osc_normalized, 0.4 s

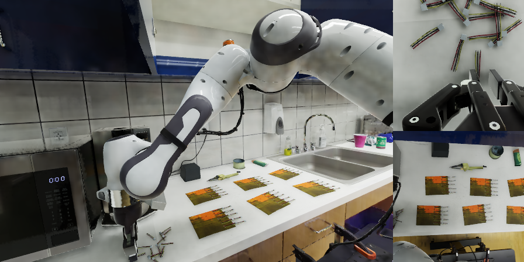R 413 509 19, -2 0 -100, -100 8 2, 20. Camera -46 487 424, 91 -39 -13, -40 -91 -5

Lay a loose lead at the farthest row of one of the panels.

[0.003, 0.002, -0.027, 0.000, 0.000, 0.000, 0.54]
